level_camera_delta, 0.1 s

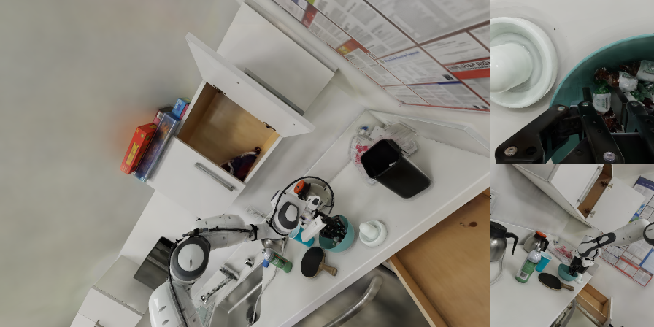R -110 601 786, 11 98 -13, -88 16 45, 25. Camera 637, -13 9 99, 57 82 0

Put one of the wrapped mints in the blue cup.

R502513502500500500501
